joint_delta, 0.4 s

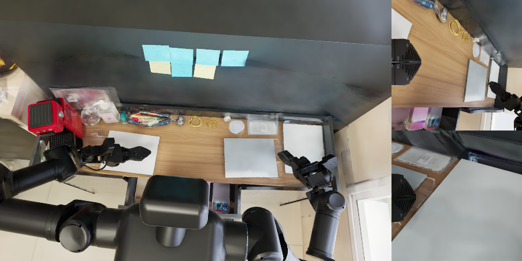R joints 31 -37 -36 -103 -133 41 -44, 367 -435 32, 58 29 -76, -67 -35 -65, 0. L joints 62 94 16 -116 47 -18 -23, 308 166 90, 27 -82 -50, -95 -31 0, 0. Camera 19 -48 1214, 34 1 -94, 8 -100 2

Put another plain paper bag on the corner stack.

R498502505506507501508500
